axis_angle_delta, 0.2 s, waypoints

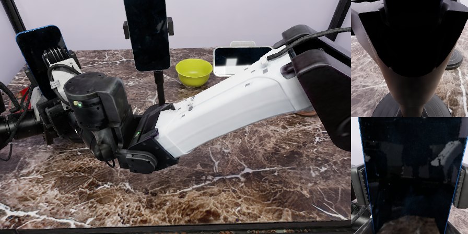R 240 243 157, 78 62 -4, 62 -78 2, 72. L 298 257 55, 56 -80 -21, -82 -57 -2, 16. Camera -157 32 435, 75 -1 -66, -2 -100 -1

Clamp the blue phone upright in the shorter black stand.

right position: 1.0 -1.0 -0.3; rotation: 0.56 0.42 -0.71 3.3; gripper: 5.6
left position: -0.4 0.1 -0.5; rotation: -0.22 0.97 -0.07 1.3; gripper: 0.0
